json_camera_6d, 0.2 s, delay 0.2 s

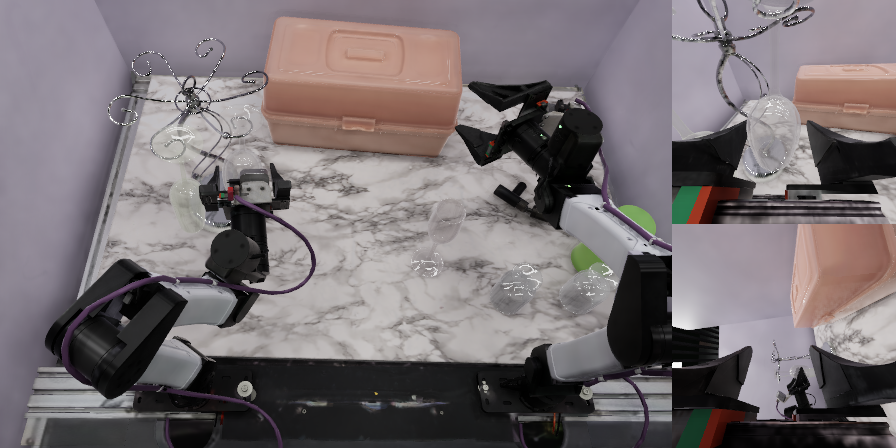R 239 -203 872, -49 -72 48, -4 57 82, 90. L -159 -94 869, -11 -96 26, 99 -7 15, 90. Camera 936, 3 -49 -87
{"right": {"position": [0.239, -0.203, 0.872], "rotation": [0.868, -0.385, 0.314, -0.041, 0.574, 0.818], "gripper": 0.090}, "left": {"position": [-0.159, -0.094, 0.869], "rotation": [0.129, -0.276, -0.952, 0.985, -0.073, 0.155], "gripper": 0.090}}

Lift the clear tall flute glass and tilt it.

{"right": {"position": [0.239, -0.203, 0.872], "rotation": [0.868, -0.385, 0.314, -0.042, 0.573, 0.818], "gripper": 0.091}, "left": {"position": [-0.156, -0.045, 0.835], "rotation": [0.162, -0.277, -0.947, 0.978, -0.084, 0.192], "gripper": 0.090}}
